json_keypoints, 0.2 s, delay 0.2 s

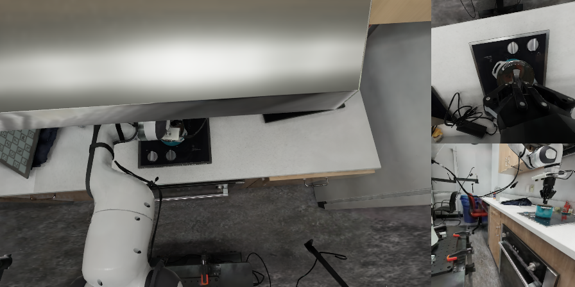R 726 -4 111, -1 0 -100, 12 99 0, 11. Camera 412 -162 953, 27 -2 -96, -5 -100 0
{"arm": {"points": [727.2, -3.2, 230.9, 724.5, -19.0, 111.0, 728.2, 11.9, 110.9]}}

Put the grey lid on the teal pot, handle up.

{"arm": {"points": [725.9, -2.9, 227.0, 724.1, -13.1, 107.0, 726.5, 6.8, 107.0]}}
